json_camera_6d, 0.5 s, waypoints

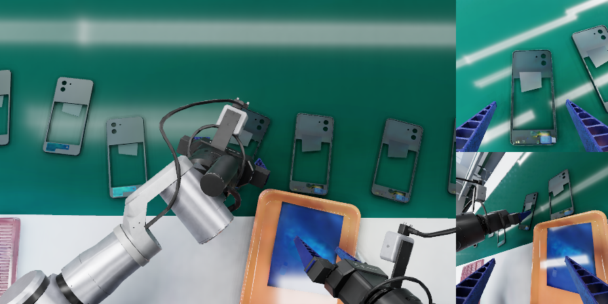R 150 153 965, -45 -53 72, 72 26 64, 103. L 9 -3 1125, 25 -29 92, 91 39 -12, 103. Camera 1107, 0 -30 -95
{"right": {"position": [0.150, 0.153, 0.965], "rotation": [0.526, -0.808, -0.267, 0.725, 0.261, 0.638], "gripper": 0.103}, "left": {"position": [0.009, -0.003, 1.125], "rotation": [0.320, -0.876, -0.361, 0.915, 0.385, -0.123], "gripper": 0.103}}

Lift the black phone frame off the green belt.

{"right": {"position": [0.150, 0.153, 0.964], "rotation": [0.526, -0.807, -0.269, 0.725, 0.260, 0.638], "gripper": 0.103}, "left": {"position": [0.012, 0.003, 1.143], "rotation": [0.324, -0.873, -0.365, 0.912, 0.390, -0.124], "gripper": 0.094}}
